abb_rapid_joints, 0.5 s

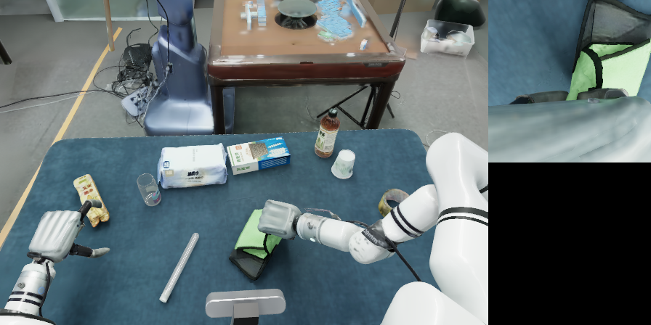R joints 65 -71 -3 -112 -47 44 -65, 356 -120 110, 7 -17 -98, 46 88 -12, 0, tips 0 106 109, -12 115 137, -19 82 91, -37 86 78, -52 84 64. L joints -6 -70 -3 -100 90 87 21, 334 335 216, 49 -37 -79, 87 21 45, 94, tips -40 68 141, -42 151 157, -7 82 92, 3 93 75, 22 93 73. Camera -70 -14 910, 65 -2 -76, -4 -100 -1
T_ROB_R: MoveAbsJ [65.4,-71.1,-2.9,-112.2,-47.1,44.3,-64.6], vmax, fine, tool0;
T_ROB_R: g_MoveTo 0.0;
T_ROB_R: Set_thumb [-0.2,105.7,108.5];
T_ROB_R: Set_index [-11.8,114.7,136.9];
T_ROB_R: Set_middle [-18.8,81.9,90.8];
T_ROB_R: Set_ring [-37.4,85.8,77.8];
T_ROB_R: Set_little [-51.5,83.7,64.0];
T_ROB_L: MoveAbsJ [-5.8,-69.8,-3.3,-100.3,89.9,86.7,20.5], vmax, fine, tool0;
T_ROB_L: g_MoveTo 94.0;
T_ROB_L: Set_thumb [-39.5,67.7,141.5];
T_ROB_L: Set_index [-41.5,151.3,157.0];
T_ROB_L: Set_middle [-7.3,82.4,92.2];
T_ROB_L: Set_ring [2.7,92.8,74.9];
T_ROB_L: Set_little [21.6,92.6,72.8];

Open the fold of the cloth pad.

T_ROB_R: MoveAbsJ [58.7,-71.8,-3.5,-111.1,-56.2,46.4,-61.9], vmax, fine, tool0;
T_ROB_R: g_MoveTo 0.4;
T_ROB_R: Set_thumb [-0.3,105.6,108.8];
T_ROB_R: Set_index [-11.8,115.0,137.1];
